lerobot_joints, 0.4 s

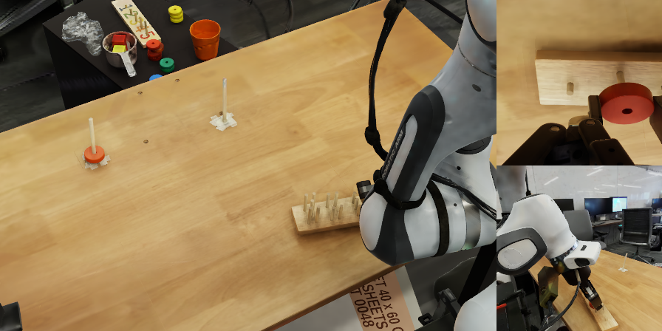R joints -14 16 1 -167 1 208 -1, 410 -91 57, 40 -9 -91, 23 97 1, 37. Camera -156 437 1003, 59 -28 -76, -44 -90 0
{"j1.pos": -13.8, "j2.pos": 16.2, "j3.pos": 1.4, "j4.pos": -167.1, "j5.pos": 1.3, "j6.pos": 208.2, "j7.pos": -1.0, "grip.pos": 44}

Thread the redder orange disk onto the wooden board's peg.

{"j1.pos": -12.6, "j2.pos": 17.3, "j3.pos": 1.1, "j4.pos": -165.8, "j5.pos": 2.8, "j6.pos": 208.1, "j7.pos": -1.9, "grip.pos": 0}
